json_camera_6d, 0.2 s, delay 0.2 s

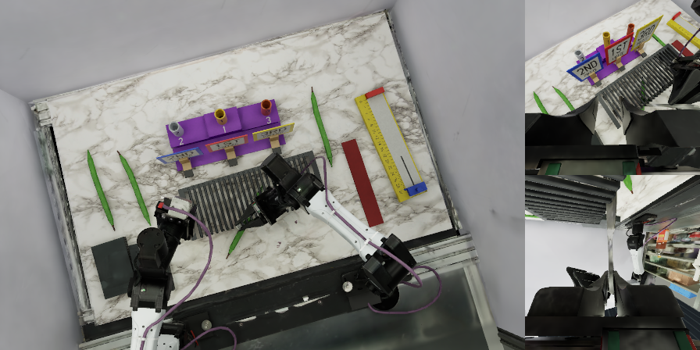R -50 128 1145, -67 52 53, 57 82 -7, 11. L -192 75 1115, 28 -78 56, 95 31 -4, 40. Camera 1342, 0 -11 -99
{"right": {"position": [-0.050, 0.128, 1.145], "rotation": [0.467, -0.260, 0.845, 0.574, 0.816, -0.066], "gripper": 0.011}, "left": {"position": [-0.192, 0.075, 1.115], "rotation": [0.143, -0.541, -0.829, 0.950, 0.309, -0.038], "gripper": 0.040}}

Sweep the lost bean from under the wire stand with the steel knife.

{"right": {"position": [-0.036, 0.174, 1.141], "rotation": [0.459, -0.323, 0.828, 0.670, 0.738, -0.083], "gripper": 0.000}, "left": {"position": [-0.192, 0.075, 1.115], "rotation": [0.143, -0.541, -0.829, 0.951, 0.308, -0.037], "gripper": 0.042}}
